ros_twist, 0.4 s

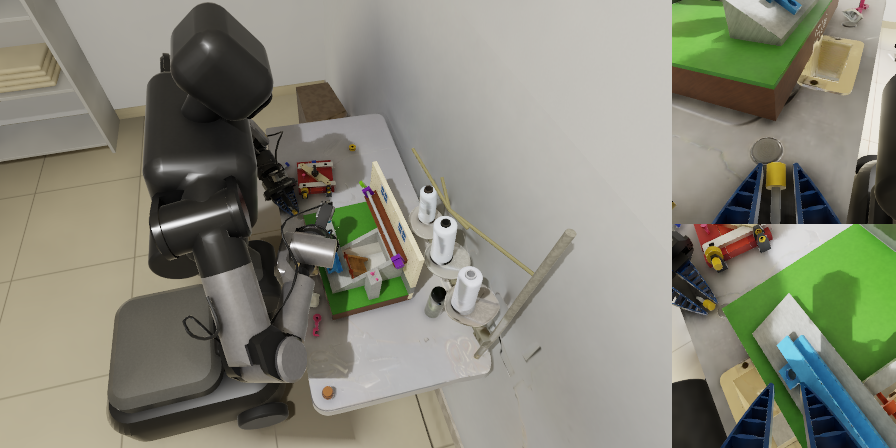R 220 -20 114, 20 62 -76, 87 -47 -15, 19. L 168 185 9, 37 -85 -38, -92 -40 1, 21. Camera 115 -677 1085, 14 58 -80, 97 -23 0

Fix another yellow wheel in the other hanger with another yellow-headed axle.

right_twist: {linear: {x: -0.002, y: 0.011, z: 0.003}, angular: {x: -0.03, y: -0.01, z: 0.04}}
right_gripper: {position: 0.029}
left_twist: {linear: {x: -0.006, y: 0.014, z: 0.007}, angular: {x: 0.00, y: 0.00, z: 0.00}}
left_gripper: {position: 0.019}
